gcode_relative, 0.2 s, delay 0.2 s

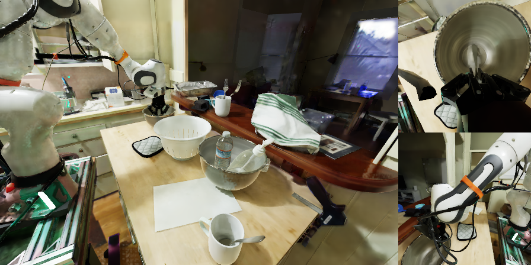R 475 378 83, 0 21 -98, 99 -11 -3, 22. Camera 282 -588 473, 40 79 -46, 90 -43 3

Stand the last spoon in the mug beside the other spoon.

G91 G1 X-0.9 Y0.2 Z0.2 A0.0 B0.0 C0.0 S21.9
